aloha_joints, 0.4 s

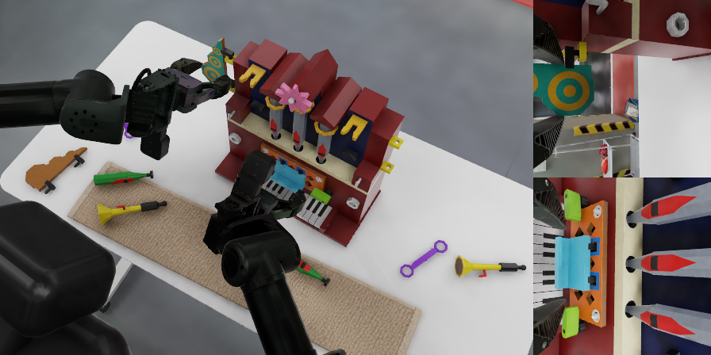R joints -28 -22 49 -105 -66 30 -67, 545 -49 108, 81 -3 -58, -4 -100 0, 81. L joints -65 49 -73 -106 -86 -16 -58, 640 175 233, 87 2 -50, -2 100 1, 60. Camera 5 -327 1204, 42 25 -87, 51 -86 0
[-1.132, 0.856, -1.274, -1.843, -1.509, -0.282, -1.011, 0.62, -0.494, -0.381, 0.852, -1.838, -1.148, 0.529, -1.167, 0.84]

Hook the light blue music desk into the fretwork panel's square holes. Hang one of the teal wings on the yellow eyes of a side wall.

[-1.129, 0.857, -1.275, -1.839, -1.507, -0.285, -1.007, 0.51, -0.494, -0.381, 0.852, -1.838, -1.148, 0.529, -1.167, 0.85]
